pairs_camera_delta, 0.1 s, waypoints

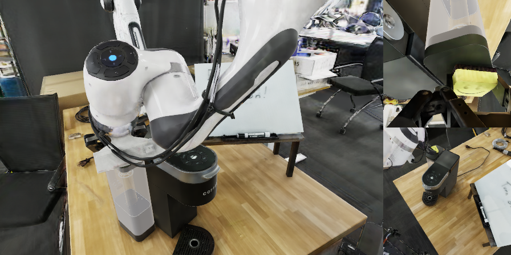R -194 52 626, -25 43 87, -90 23 -37, 53. Camera 669, -4 -87 -48

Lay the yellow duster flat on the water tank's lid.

position x=+2 y=-2 z=+12 rotation rx=+1.6 ry=+1.6 rz=+0.8 grip=-40
